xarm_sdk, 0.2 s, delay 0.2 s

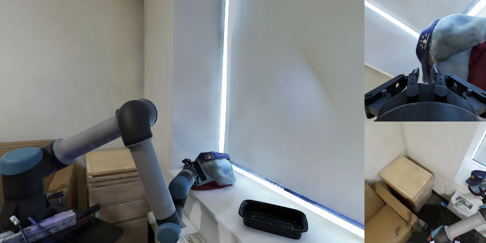R 578 -389 138, 98 21 -5, 7 -52 -85, 34. Camera -382 -807 506, 88 45 -13, 46 -89 2
arm.set_servo_cartesian([577.6, -388.9, 138.5, -93.4, -31.6, -76.2])
arm.set_gripper_position(342)

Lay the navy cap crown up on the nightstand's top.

arm.set_servo_cartesian([612.2, -381.4, 140.1, -93.4, -31.7, -76.2])
arm.set_gripper_position(344)
